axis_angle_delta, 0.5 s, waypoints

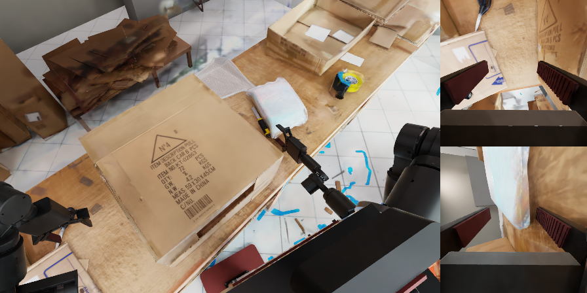R 522 -462 55, 92 -8 -37, -37 4 -93, 84. L 371 478 319, -1 1 -100, 5 -100 -1, 86. Camera 28 137 1110, 45 -23 -86, -46 -89 0

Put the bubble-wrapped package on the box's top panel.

right position: 5.0 -0.3 -0.5; rotation: -0.94 -0.15 0.32 0.7; gripper: 8.6
